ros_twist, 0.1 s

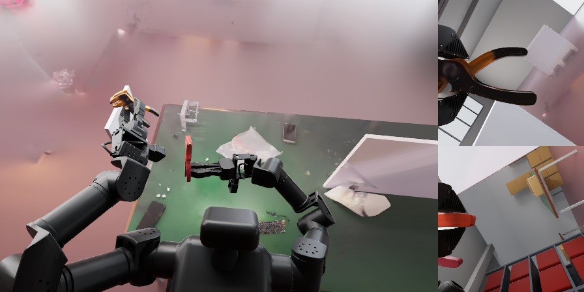R 336 155 366, -22 96 15, -86 -27 43, 19. L 451 356 578, 95 30 -13, -32 76 -56, 44. Camera -127 22 1222, 57 3 -82, 9 -100 3

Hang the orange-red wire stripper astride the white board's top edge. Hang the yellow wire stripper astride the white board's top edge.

right_twist: {linear: {x: -0.010, y: 0.068, z: 0.070}, angular: {x: -0.26, y: -0.69, z: 0.52}}
right_gripper: {position: 0.000}
left_twist: {linear: {x: 0.005, y: 0.115, z: 0.167}, angular: {x: 1.24, y: -0.17, z: -0.58}}
left_gripper: {position: 0.000}
